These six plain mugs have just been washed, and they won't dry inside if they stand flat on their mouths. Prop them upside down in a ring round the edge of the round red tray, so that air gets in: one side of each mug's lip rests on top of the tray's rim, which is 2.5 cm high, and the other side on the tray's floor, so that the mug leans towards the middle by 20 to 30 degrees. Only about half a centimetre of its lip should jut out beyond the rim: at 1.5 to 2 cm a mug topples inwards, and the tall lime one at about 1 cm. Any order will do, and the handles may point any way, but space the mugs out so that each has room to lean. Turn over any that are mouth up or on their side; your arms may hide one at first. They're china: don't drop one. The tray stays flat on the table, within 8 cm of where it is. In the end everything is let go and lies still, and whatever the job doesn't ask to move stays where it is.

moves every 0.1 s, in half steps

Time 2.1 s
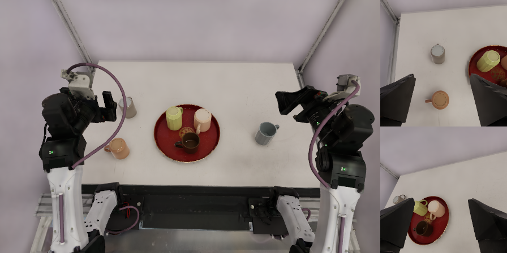C560 R572631356481509598590541513087 L428651360509536593600500491087

R481522497501498498500
R463546493501496498500
R458550490503496497500
R463542493507498496500
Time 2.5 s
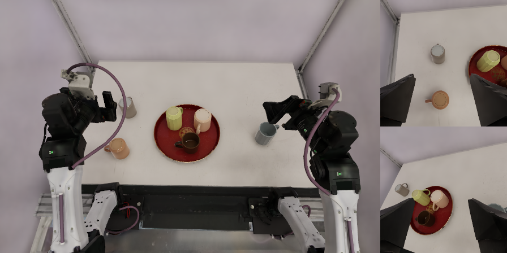C560 R564641354473514595589541519087 L428651360509536593600500491087

R474532503511504495500
R471536507511504495500
R463542507509502494500
R465540509511502493500
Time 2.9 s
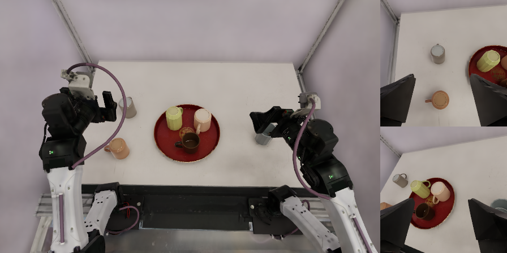C560 R557650353469516594590538523087 L428651360509536593600500491087

R465536509513502493500
R466536511513502493500
R464538511510500491500
R460538514510498491500
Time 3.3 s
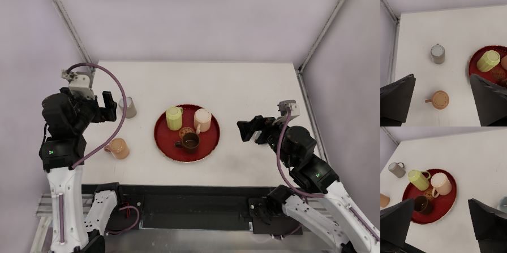C560 R548663353464520591590532529087 L428651360509536593600500491087

R473522515511502495500
R466526513511498493500
R460530512511496493500
R449542509510492491500
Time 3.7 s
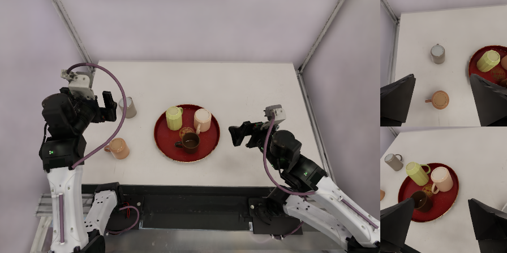C560 R541671353461522590591527532087 L428651360509536593600500491087

R463528509509496494500
R461528508511496495500
R459524508514494497500
R448534505513490495500
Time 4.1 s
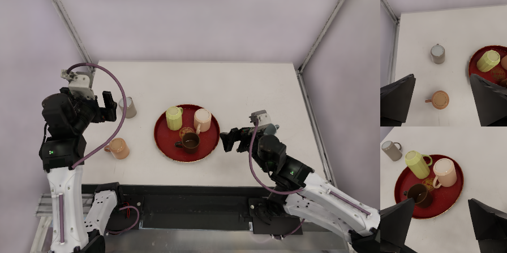C560 R536679353458524588590523537087 L428651360509536593600500491087

R442546506511488493500
R440544507511488493500
R440540507514488497500
R437536506516488496500
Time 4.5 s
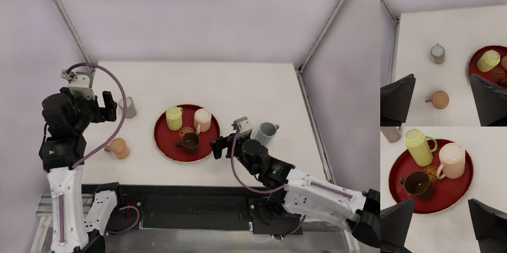C560 R526694352453530583588514545087 L428651360509536593600500491087

R437534504516486498500
R435530504516486500500
R435528504516486500500
R437520504517484504500
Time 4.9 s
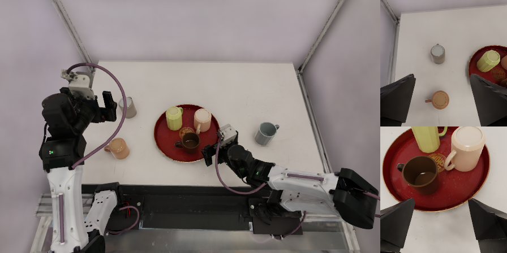C560 R517707351449534579585506552087 L428651360509536593600500491087

R439508503518486506500
R447502503517486508500
R457486503515490511500
R462484504513490509500
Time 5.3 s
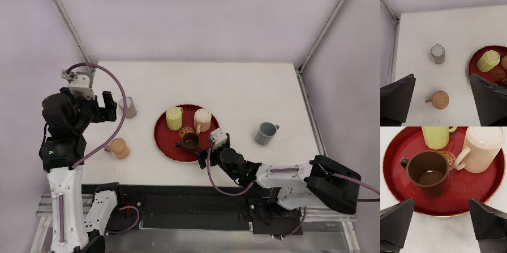C560 R512712352446533578583502556087 L428651360509536593600500491087

R466484503512492507500
R465490501512492505500
R467492500510492506500
R469486502510494506500
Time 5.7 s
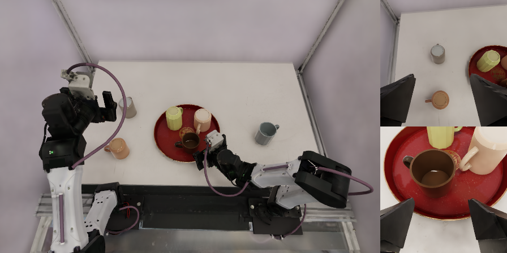C560 R509715352445533577581500558087 L428651360509536593600500491087

R470484503510494508500
R470484503510494506500
R470484503510494506500
R474478503508494508500
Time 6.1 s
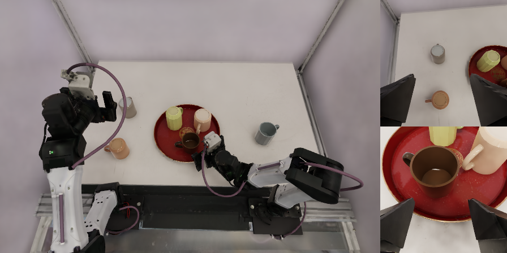C560 R508718352444533576580498559087 L428651360509536593600500491087

R474472503509496510500
R476468502509496510500
R478470502506496509500
R480472503506496509500
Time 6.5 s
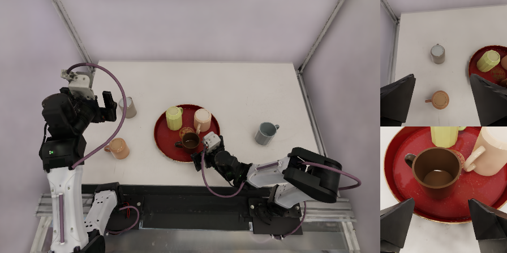C560 R507717352444532576580499560087 L428651360509536593600500491087

R480472503506498509500
R482472502506498509500
R484476502506498507500
R491484504
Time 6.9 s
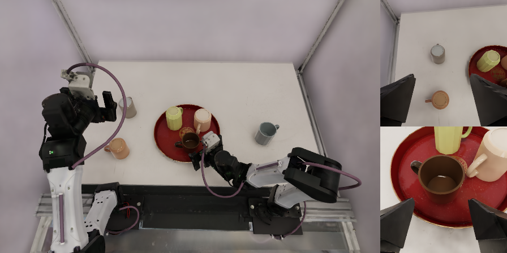C560 R505715352442529576579500561087 L428651360509536593600500491087

R497494503
hold
hold
R502504501
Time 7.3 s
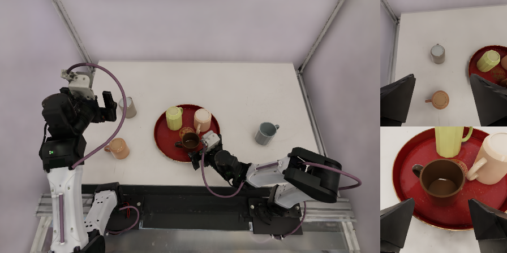C560 R504713352441527576579500561087 L428651360509536593600500491087

R502504501
R502504501
R502504500
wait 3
R490498517500500502500
R476496535501500504500
R468502545
R468502545501498506500
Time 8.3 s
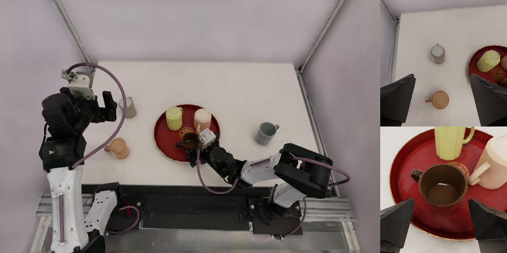C560 R501715356442528577580500560087 L428651360509536593600500491087

R472506538503498505500
R477506531503496505500
R479500524503496505500
R483496523503498505500
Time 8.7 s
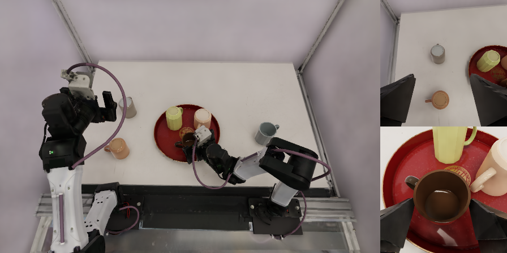C560 R498718360442528577580499561087 L428651360509536593600500491087

R485492520503498505500
R486494520
R495500512500498502500
R503506503
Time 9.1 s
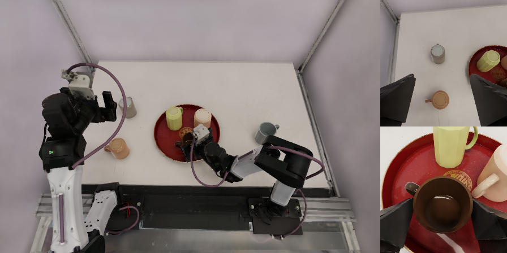C560 R496718362442527577579499561087 L428651360509536593600500491087

R506508499498498499500
R507508496
R507510496
R507510496
R507510496
R507510496
R507510496
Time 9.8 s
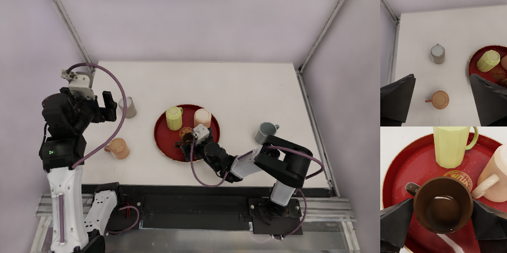C560 R496718362441526576579500561087 L428651360509536593600500491087

R507510496
R508510498
R508508498
R506506500
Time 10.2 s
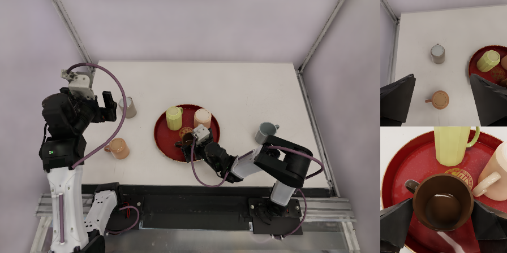C560 R497719361441527576579500562087 L428651360509536593600500491087

R504502501
hold
hold
hold
hold
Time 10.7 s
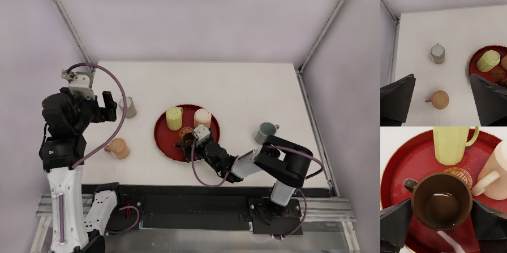C560 R497719362441528576579500562087 L428651360509536593600500491087

R500500500500500500463
R500500500500500500463
R500500500500500500473
R500500500500500500473
R500500500500500500473
R497470503500502506490
R493440506501504512490
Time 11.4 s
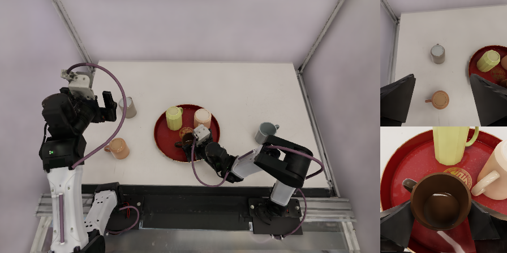C560 R497719361441528576579499562077 L428651360509536593600500491087

R490410509502506518490
R486408510503506522490
R486406512500510539490
R491414513495516553490
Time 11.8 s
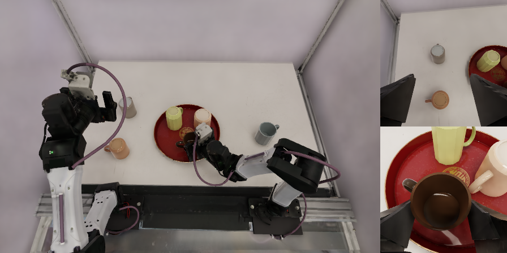C560 R499715360442530575580503560077 L428651360509536593600500491087

R491420515489520563490 L528508495507512494500
R495422514486522567490 L557516488515524488500
R497416513486522574490 L580526484520536481500
R498404515487524578490 L598520481525544475500
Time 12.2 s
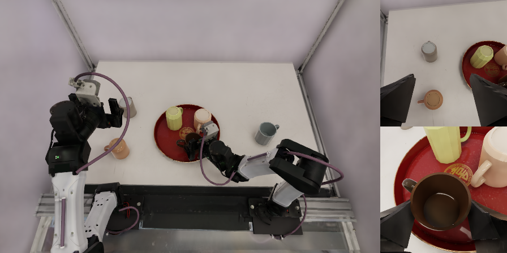C560 R500715360443529577582524552077 L434658358518534592598496482087

R498390517487524580490 L602506487529546474500
R496382517490524581490 L603504490528546472500
R500382516487522580490 L603510492524548471500
R505390513486522576490 L600506489524546471500
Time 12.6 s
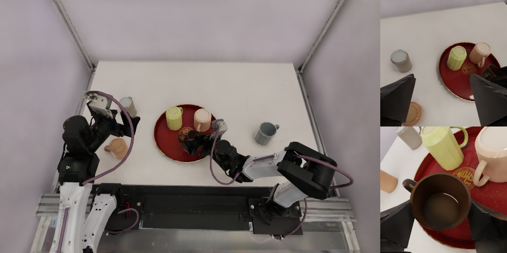C560 R502709360444523579577549540077 L447665357541523588591486461087

R509390512484520576490 L600502487524548471500
R509390512484520574490 L599500485524548471500
R511390512484518574490 L596504486520548472500
R513392511483518572490 L594506489518546473500
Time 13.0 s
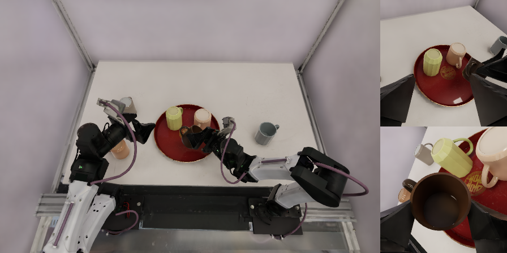C560 R504700361445517582564572528077 L461671355561513578579478442087

R511410510488514559490 L572494490515536480500
R511408510488514559490 L573496488515536480500
R512406507489512561490 L577498485515540478500
R516400506486514566490 L584506481517544477500
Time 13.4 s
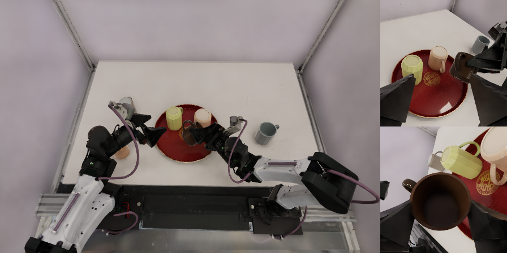C560 R506695361446515583552583519077 L470674355573506568567475430087

R516394506488514567490 L579508480513544478500
R514402507492512560490 L565492479515536480500
R512416507491510554490 L552478478520534481500
R512430507491510548490 L544474479520530481500
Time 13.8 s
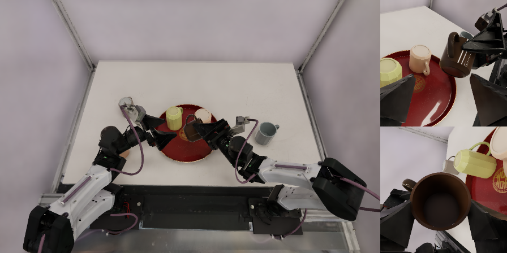C560 R508688361448510584533594509077 L481681354585501553550469419087

R514434505492510543490 L538476478518528483500
R512434505496510540490 L533480477515526486500
R512436505499508537490 L529482476514522488500
R509434504498508540490 L522480480514524488500
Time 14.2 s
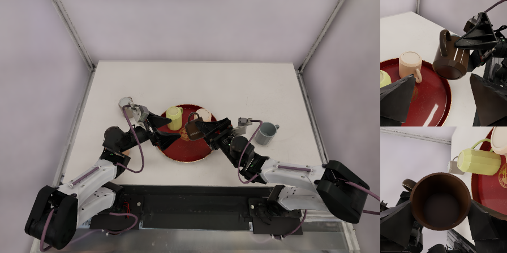C560 R509686361449511585524597502077 L486680353590494544540470414087

R507432502496506542490 L518484483510526489500
R504428501495506547490 L517488485508528490500
R502424501497506546490 L513484484510526489500
R502430501500506539490 L507476486512518491500
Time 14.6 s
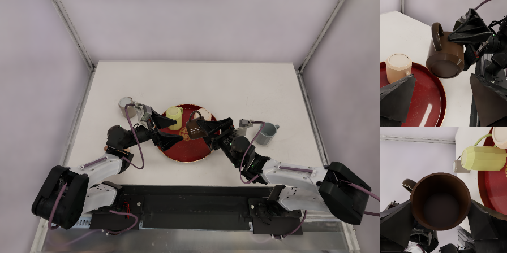C560 R509685360449511585515599496077 L489682352594492533529468410087

R502434501504506532490 L501472487513512493500
R503436503507504527490 L499474490511506495500
R501436504508504525490 L499480494507504496500
R501436504508504525490 L498486499
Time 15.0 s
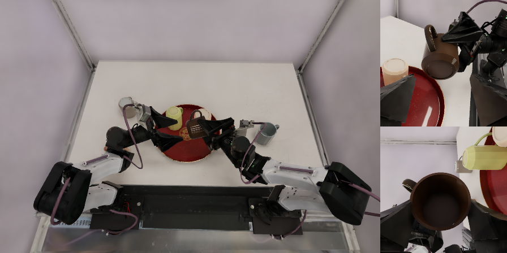C560 R510684361450511586511599494077 L489680351595489529525471408087

R498438500508504523490 L498488500
R500440502510504522490 L499492502
R499446502509502518490 L500494502
R494454501508500515490 L500496502
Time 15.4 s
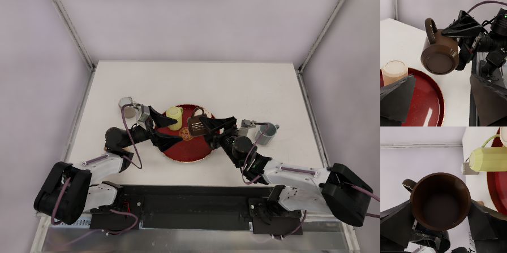C560 R511681361451506587505600496077 L489679350595487528524472407087

R494466500506498509490 L501496504
R494474500505498505490 L501498504
R496486499
R498498499
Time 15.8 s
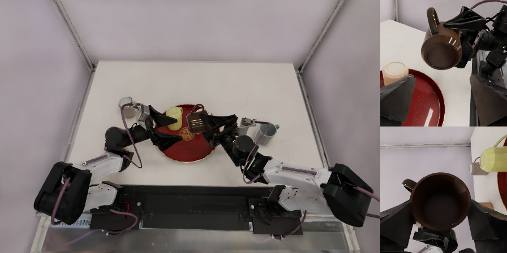C560 R510676361451502587501600498077 L489678351595487528524472407087

R498504499
R498506499
R498506499
R498506499
R498506499
R498506499
R498506500
R500506500
R500506500
R500506500
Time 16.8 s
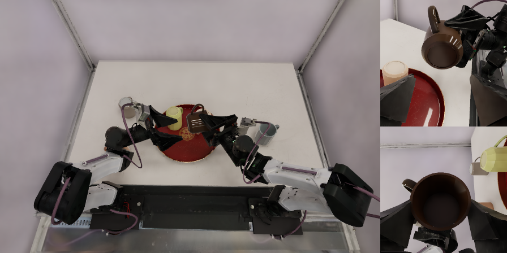C560 R510676361451502587501600499077 L489679351595487528524472407087

R500506500
R500506500
R500504500
hold
hold
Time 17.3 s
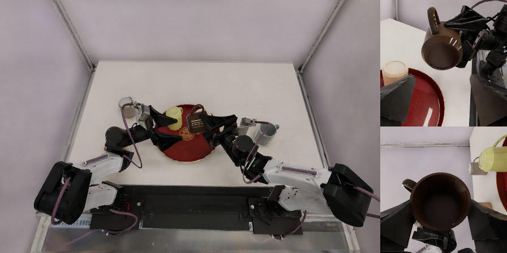C560 R510677361451503587502600498077 L489679351595487528524472407087

hold
hold
hold
L512486505504500499500
L523474511505502497500
